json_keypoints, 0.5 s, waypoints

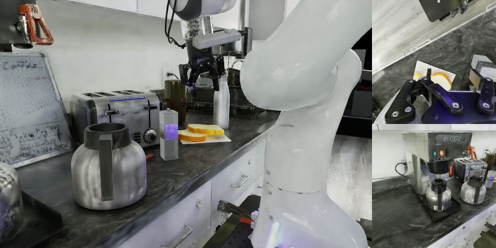R 325 -239 207, -5 -20 -98, 48 85 -20, 76. Camera -99 511 313, 54 -81 -23, -83 -55 0
{"arm": {"points": [330.8, -214.9, 324.4, 301.6, -280.1, 216.7, 347.9, -198.4, 197.4]}}

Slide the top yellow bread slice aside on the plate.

{"arm": {"points": [358.4, -287.0, 307.2, 322.7, -341.1, 196.7, 382.3, -275.9, 181.8]}}
